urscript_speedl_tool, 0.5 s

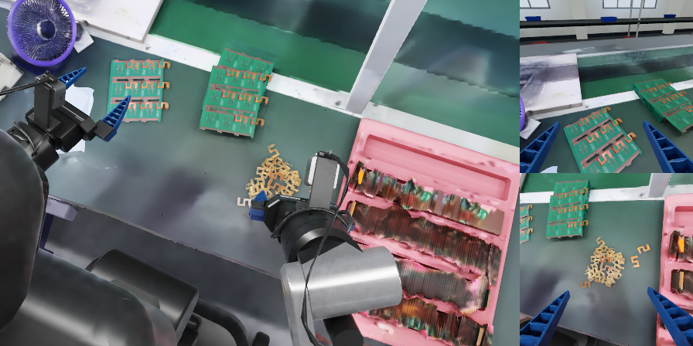R 57 726 142, -10 85 52, 97 19 -13, 101. L -295 745 365, 53 26 81, 84 0 -54, 101. Camera 871, 0 97 26, 100 0 0

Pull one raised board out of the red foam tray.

speedl(in_tool([0.030, 0.119, -0.057, -0.50, 0.05, 0.32]), a=5) # right
rq_move(0) # right
speedl(in_tool([0.000, 0.000, 0.000, 0.00, 0.00, 0.00]), a=5) # left
rq_move(0) # left
